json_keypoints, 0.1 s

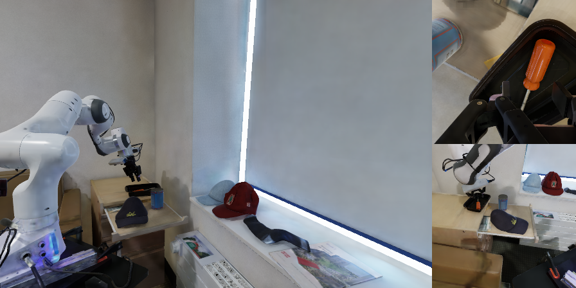R 710 300 107, 21 -22 -95, 7 98 -21, 49. Camera -386 -816 546, 89 44 -13, 45 -89 3
{"arm": {"points": [685.4, 325.6, 221.4, 707.7, 266.2, 113.9, 712.5, 333.2, 99.8]}}

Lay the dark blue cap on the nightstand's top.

{"arm": {"points": [659.1, 295.2, 238.2, 668.9, 235.2, 128.7, 658.4, 304.5, 113.3]}}
